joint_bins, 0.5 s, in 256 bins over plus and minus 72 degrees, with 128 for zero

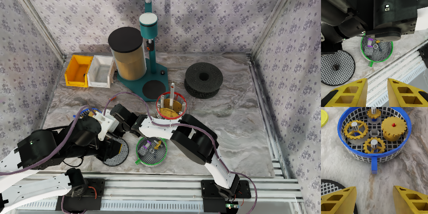R joints 60 124 83 -2 -9 -9, 261 198 53, 22 70 -68, 95 -31 -1, 43. L joints -60 51 64 -68 0 -34, 114 120 243, 31 -49 -82, -46 -82 32, 22. Camera -84 -49 877, 48 2 -88, 1 -100 -2

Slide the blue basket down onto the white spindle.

128 128 129 127 128 128 121 128 128 128 128 128 128 61
